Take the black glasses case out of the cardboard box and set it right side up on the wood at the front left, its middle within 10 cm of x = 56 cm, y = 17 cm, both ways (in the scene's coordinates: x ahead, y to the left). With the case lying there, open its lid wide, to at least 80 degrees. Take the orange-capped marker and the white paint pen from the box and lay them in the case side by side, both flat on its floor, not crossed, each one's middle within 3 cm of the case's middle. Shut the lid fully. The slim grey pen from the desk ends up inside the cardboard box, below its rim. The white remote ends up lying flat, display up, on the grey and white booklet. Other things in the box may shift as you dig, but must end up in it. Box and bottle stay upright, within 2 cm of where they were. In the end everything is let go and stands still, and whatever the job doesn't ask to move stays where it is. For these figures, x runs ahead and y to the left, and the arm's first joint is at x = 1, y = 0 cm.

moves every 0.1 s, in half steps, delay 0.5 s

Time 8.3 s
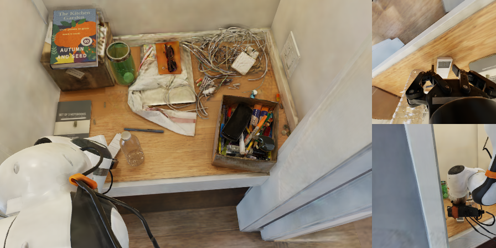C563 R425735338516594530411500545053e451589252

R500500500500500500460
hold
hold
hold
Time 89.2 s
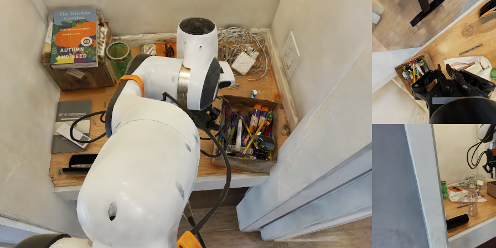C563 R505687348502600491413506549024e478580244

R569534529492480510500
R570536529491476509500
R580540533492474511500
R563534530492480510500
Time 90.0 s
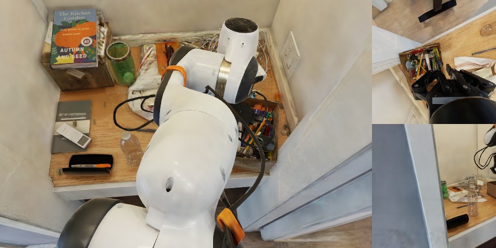C563 R527695352499599486405504531024e488592254

R534544521493490508500
R526538519494492506500
R518534517494494506500
R515532515494494506500
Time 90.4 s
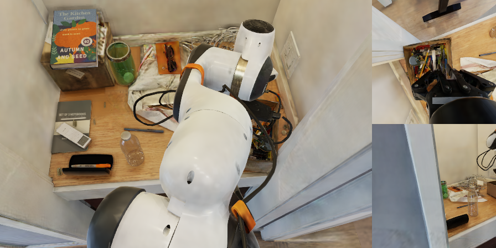C563 R535701354498598482403503525024e492601258

R514530512494496506500
R515530510494496506500
R514528508495496504500
R514528508495496504500
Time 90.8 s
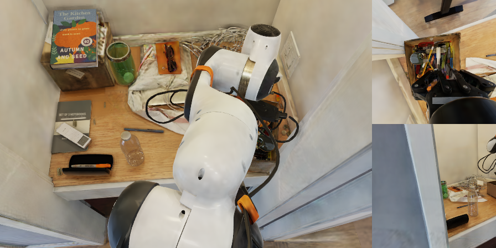C563 R538706355497598480403502523024e494608262

R512528507495496504500
R511522504495496504500
R510518503495496504500
R510512503497496505500
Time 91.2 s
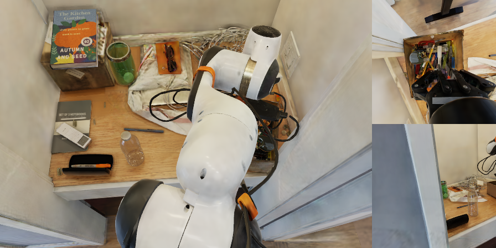C563 R539709356497597478403502523024e495613263

R508510502498496504500
R506508501498496504500
R506508501498496504500
R505506503
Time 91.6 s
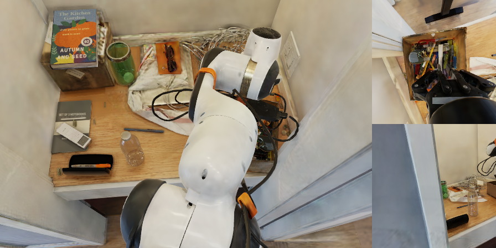C563 R540711356496597477403502523024e496616265

R505504507
R502498508
R499496506
R498494504
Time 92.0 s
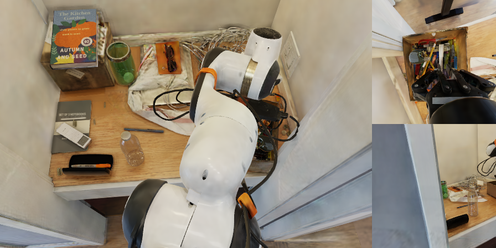C563 R540712356496597476403501522024e497618265

R497496501
hold
hold
hold
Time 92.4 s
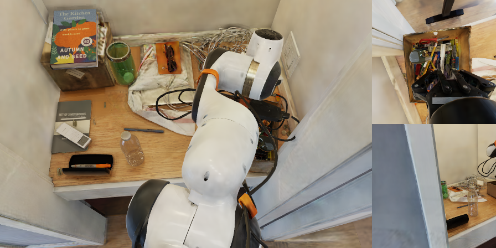C563 R541713356496597475402501521024e497621266

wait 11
R497512496
R495524493
R497524494
R498528495
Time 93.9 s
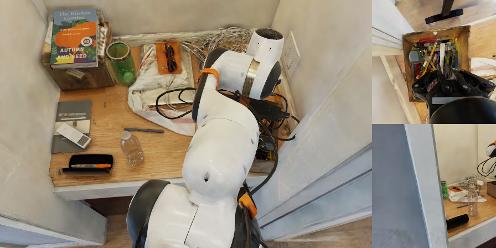C563 R541713357495597476402500521024e497621266

R499524497
R501522498
R500520500
R502514501
R502514501
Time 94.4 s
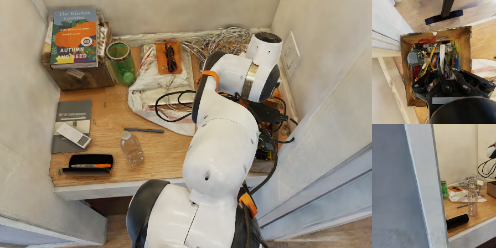C563 R540716355494597475402500521024e497620265

R502514501
R502516501
R503510504
R503506504
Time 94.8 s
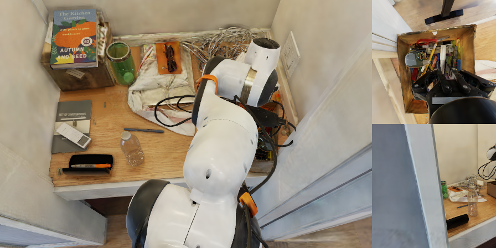C563 R540719354494597474402500521024e497620265

R503502506
R503500506
R503500506
R503500506
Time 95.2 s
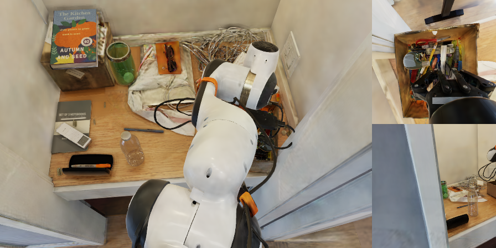C563 R540721353494597474402500521024e497620265

R503500504
hold
hold
hold
hold
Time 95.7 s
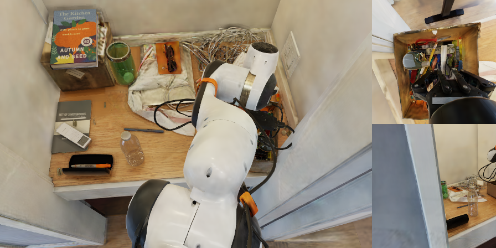C563 R540722354495597475402500521024e497620265

hold
hold
R502502501500500500476
R502502501500500500476
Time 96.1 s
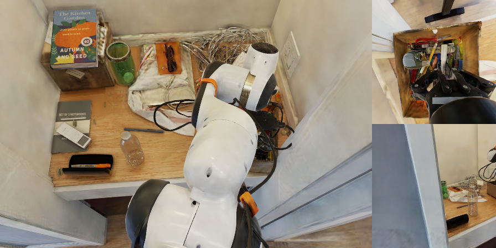C563 R540721354495597476402500521024e497619265

R502502501500500500479
R502500501500500500487
R502500501500500500487
R502500501500500500487
hold
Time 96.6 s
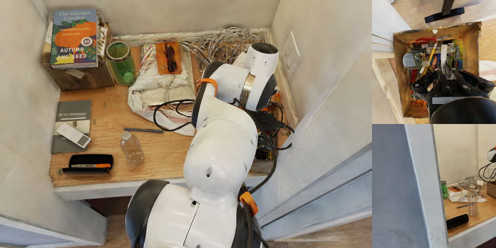C563 R540721354495597476402500521013e497619265

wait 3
R499474502
R498446504
R490412501505504498490
R481384494511508497490
R452368480514518496490
R426364469517526493490
R404392459511528492490
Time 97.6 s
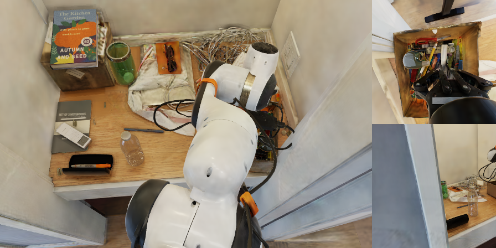C563 R540720354495597477402500521013e497617264

R393422453504528493490
R393450450499526493490
R422476459497520494490
R429480463497520494490
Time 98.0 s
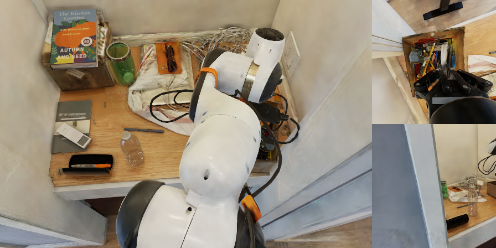C563 R538703357496599485404500529013e494606260

R430478469497522494490
R422472471498524492490
R436474476499518493490
R431470476499518493490
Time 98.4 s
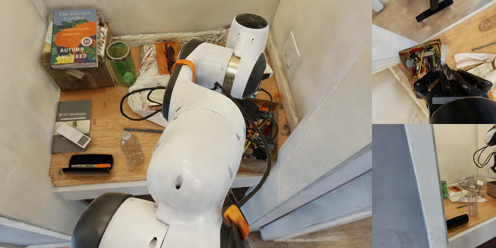C563 R522692353497599487409502541013e487591253

R429468475498520492490
R422466476499524490490
R437472477498518492490
R434472475496518491490
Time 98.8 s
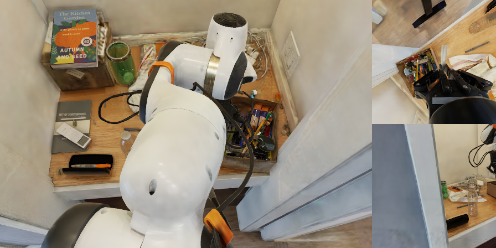C563 R511689351497599486414505551013e482586250

R432474474496520491490
R424472472494524490490
R439476474496518491490
R435476473494518490490
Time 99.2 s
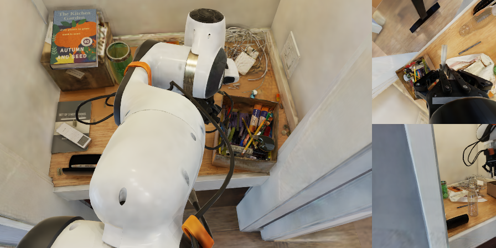C563 R500685349498599486420506560013e477582246

R431478471494520490490
R422478471492522489490
R439480474494518490490
R434482475494518490490
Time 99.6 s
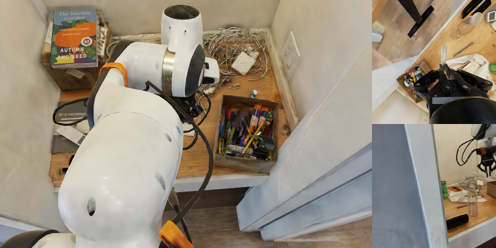C563 R488682348498599486428508569013e473579244

R431484476494520490490
R422484476492522489490
R437486477494518490490
R432488479494518490490
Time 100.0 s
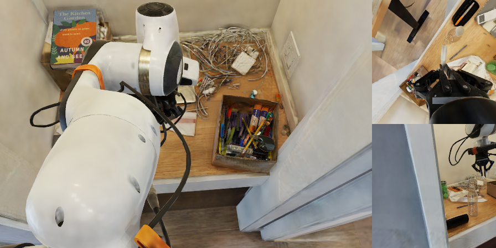C563 R476679346499599485436511576013e469577242

R429490479494520490490
R418492478494522490490
R434492482493516492490
R429492484493518492490
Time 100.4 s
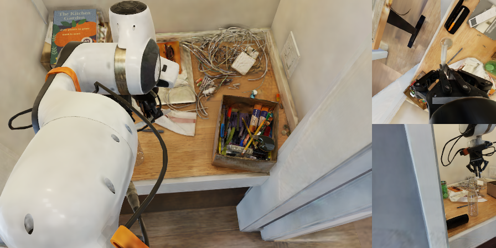C563 R465678345500599484445513583013e466576240

R426492485493520492490
R415492488493522492490
R431492492495518493490
R425494495495518493490
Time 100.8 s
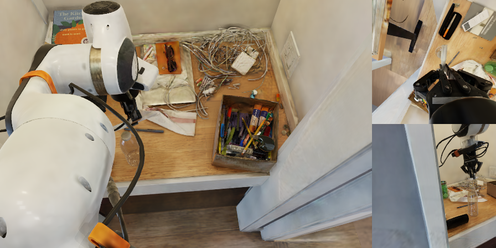C563 R453678343500599483455516588013e462576240

R421498498495522493490
R411502497493524492490
R425502500494518494490
R423516499494520494490
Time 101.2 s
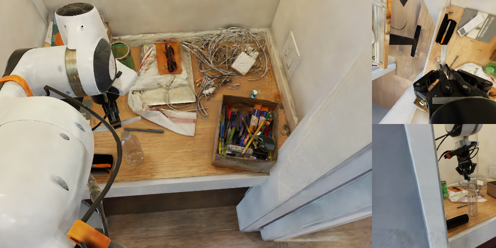C563 R442677341501598482465518592013e459576240

R423530499492524493490
R417540498492528493490
R434534500491522495490
R445548500495516497490
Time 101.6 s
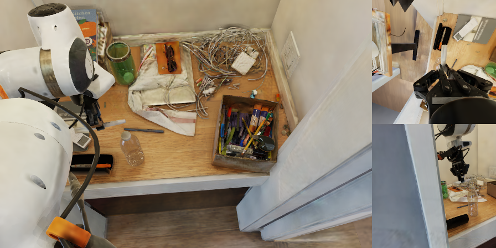C563 R430677339502598481476519595013e456577240

R456564501496512498490
R458578502498510499490
R464568503498506499490
R470576502497506501490
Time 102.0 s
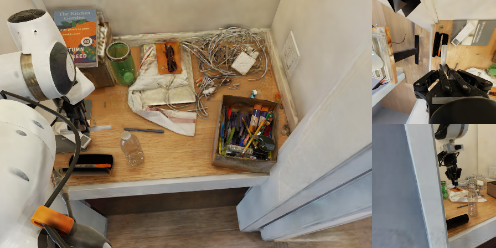C563 R420682338502598479488521597013e452579242

R475582500499506502490
R479592500499508502490
R483576498500506500490
R484580496500506500490
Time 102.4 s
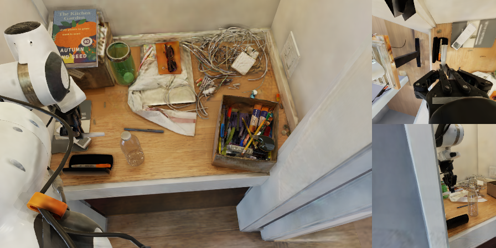C563 R415691337502597478494523597013e449583246

R481578497
R481578497500504500490
R482572495
R483552498500504500490
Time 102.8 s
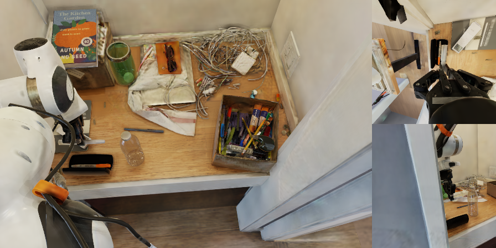C563 R413704337501597477498523597013e447587250

R485544499
R487536499
R489534499
R489532499
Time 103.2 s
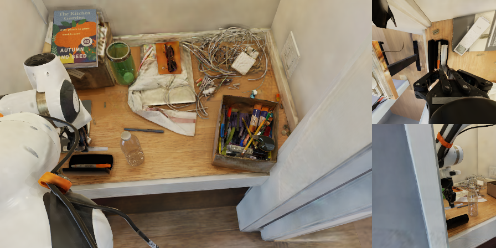C563 R412714336501597477499523597013e446590252

R489530499
R489528499
R489528499
R488526498
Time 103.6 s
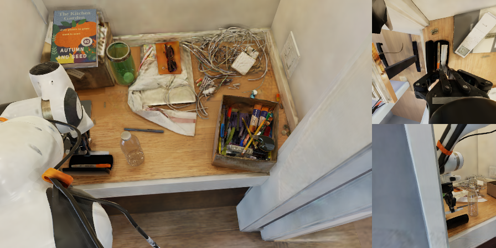C563 R412719336501597477501523597013e445593254

R488524498
R489518499
R489512499
R488508500
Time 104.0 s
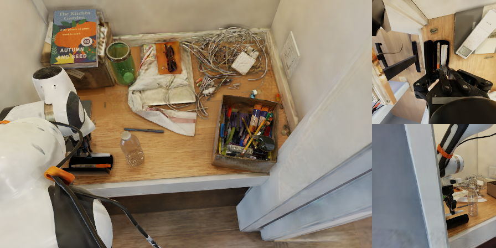C563 R412723336501597477501523597013e445594255

R488506500
R488506500
R488506500
R491506500
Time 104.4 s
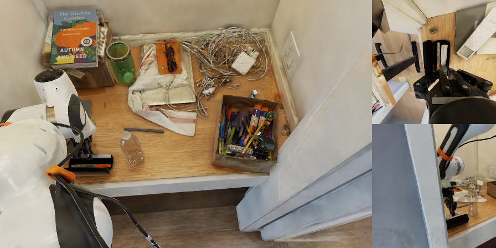C563 R412725335501597477501523597013e444595255

R493506501
R496504503
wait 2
R500498504
hold
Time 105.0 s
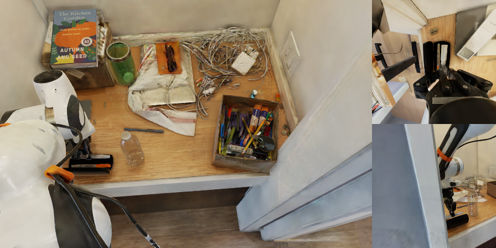C563 R411725335501597477501523597013e444595255

hold
hold
hold
hold
hold
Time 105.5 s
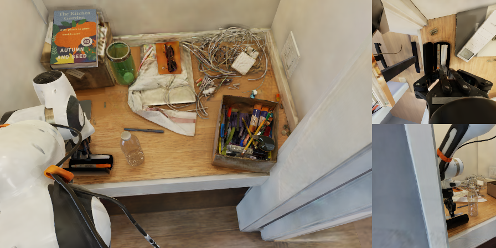C563 R410725335501597477501523597013e444596256

R501512498
R500522496
R499526497
R498528499
R499524502
R498522504
R496518503
R496518503
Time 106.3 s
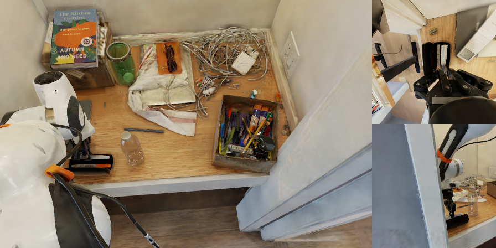C563 R411728335501597476501524597013e444597256

R497518501
R497514501
R496510503
R496504503
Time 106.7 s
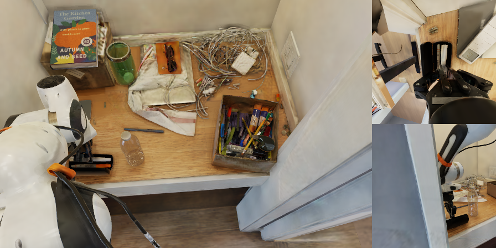C563 R411731335501597476501524597013e443598257

R496502503
R496500503
hold
hold
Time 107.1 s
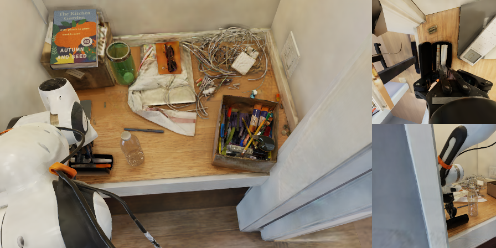C563 R411733334501597476501524597013e443599258

hold
hold
hold
hold
hold
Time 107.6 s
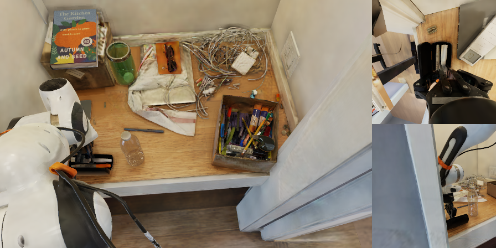C563 R410733335501597477501523597013e443600258

hold
hold
R501500498500498500514
R501500498500498500507
R501500498500498500507
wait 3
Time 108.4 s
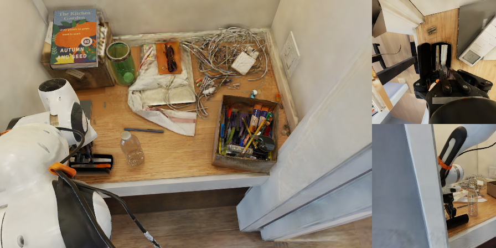C563 R410733335501597477501523597017e443600258

hold
hold
hold
hold
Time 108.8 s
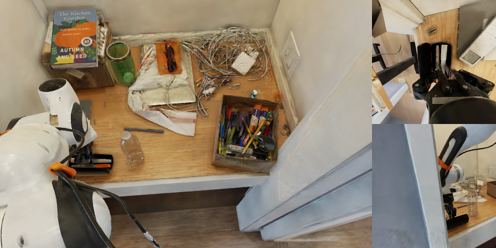C563 R410733335501597477501523597020e443600258

hold
R502492501
R502486501
R501470503
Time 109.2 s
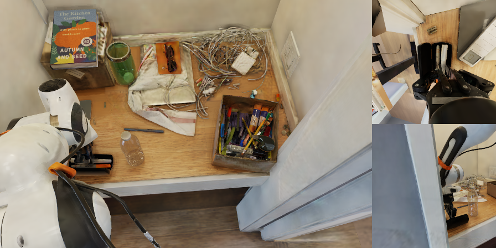C563 R410733335501597477500523597020e443599258

R503454504
R510432499503500499521
R522414489504500500521
R532402479504500500539
R540396472505500498529
R538422473503500499520
R530450475501500498511
R523476478
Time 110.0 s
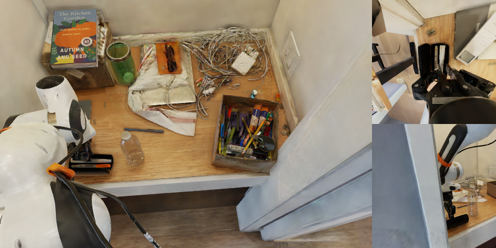C563 R409728337500598480500520598033e444596256

R519492486
R516498491
R514496496
R513494498
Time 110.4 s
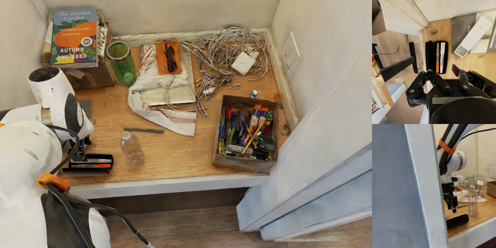C563 R412716335499599483500517599062e446589251

R509492500
R505492498
R504494497
R502498496
